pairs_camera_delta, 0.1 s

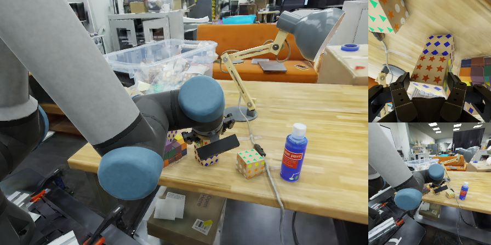R 73 36 652, 15 27 95, -93 37 4, 61. Camera 458, -6 -87 -48

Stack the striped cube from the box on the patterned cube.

position x=+0 y=+5 z=+2 rotation rx=-0.1 ry=+0.0 rz=-0.1 grip=-39
